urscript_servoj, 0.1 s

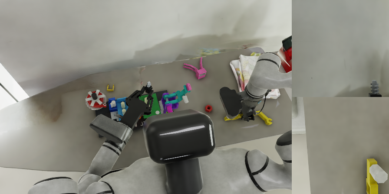R joints 28 62 -124 -112 -113 -89 140, 243 -349 16, 0 -17 -99, 100 0 0, 10. L joints 2 -94 155 114 102 -29 -120, 326 4 171, 77 -64 0, -64 -77 0, 22. Camera -61 85 870, 47 -9 -88, -20 -98 0
servoj([0.4911, 1.0836, -2.1680, -1.9517, -1.9703, -1.5492, 2.4370]) # right
rq_move(215) # right
servoj([0.0426, -1.6464, 2.7068, 1.9871, 1.7783, -0.5008, -2.0956]) # left
rq_move(165) # left

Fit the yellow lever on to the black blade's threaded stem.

servoj([0.4857, 1.0811, -2.1675, -1.9602, -1.9722, -1.5486, 2.4399]) # right
rq_move(255) # right
rq_move(255) # left
